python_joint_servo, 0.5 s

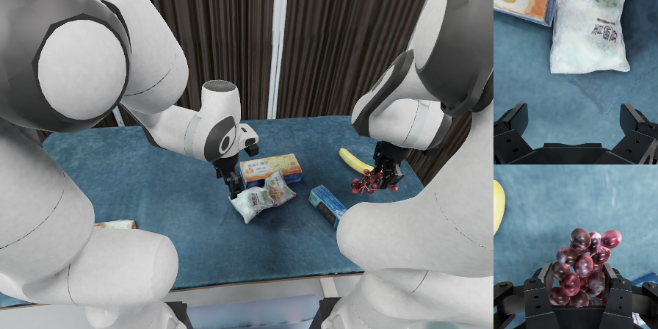R joints -33 -13 14 -160 7 148 19, 356 -380 133, 1 1 -100, -100 0 -1, 45. L joints -4 -8 -25 -158 -5 151 -7, 349 70 115, 1 1 -100, -88 -47 -2, 85. Camera -205 21 749, 71 -1 -70, -2 -100 0
right.servo_j([-0.579, -0.222, 0.239, -2.790, 0.125, 2.579, 0.339])
right.gripper.move(0.045)
left.servo_j([-0.068, -0.139, -0.439, -2.752, -0.088, 2.633, -0.123])
left.gripper.move(0.085)

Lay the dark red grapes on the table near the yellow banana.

right.servo_j([-0.677, -0.048, 0.173, -2.693, 0.022, 2.639, 0.383])
right.gripper.move(0.022)
left.servo_j([-0.082, 0.017, -0.487, -2.633, 0.019, 2.645, -0.326])
